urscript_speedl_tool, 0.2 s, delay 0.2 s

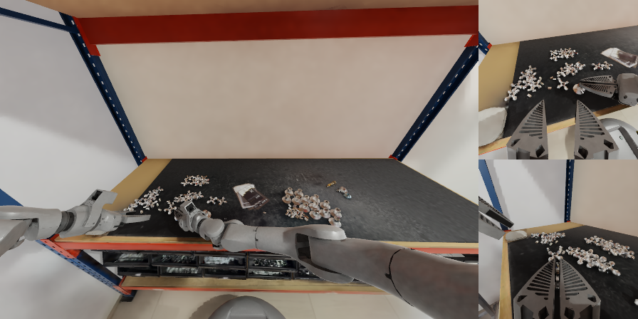R -337 604 459, -74 35 57, 60 0 80, 9. L -460 528 379, 18 76 62, 96 0 -28, 75. Base. Camera 664, -1 53 85, 100 2 0

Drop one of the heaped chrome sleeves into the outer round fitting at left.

speedl(in_tool([-0.012, 0.000, -0.006, 0.00, 0.15, -0.01]), a=5) # right
rq_move(245) # right
speedl(in_tool([0.000, 0.000, 0.000, 0.00, 0.00, 0.00]), a=5) # left
rq_move(95) # left
set_base([0.000, 0.000, 0.00])
